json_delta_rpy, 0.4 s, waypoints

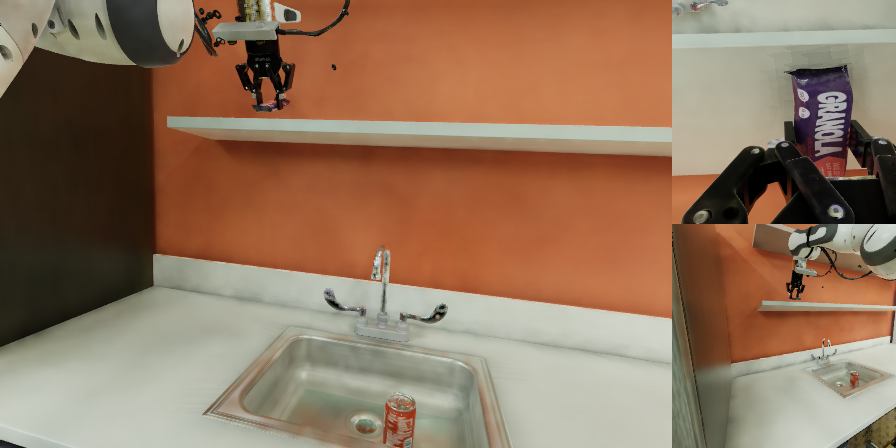R 748 57 662, 37 2 -93, -4 100 1, 43. Camera -78 -356 519, 95 27 -15, 28 -96 5

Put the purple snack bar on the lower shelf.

{"arm": {"position": {"x": 22.9, "y": 10.9, "z": -14.5}, "rotation": {"roll": 0.1, "pitch": -1.1, "yaw": -0.3}, "grip": 0.04}}
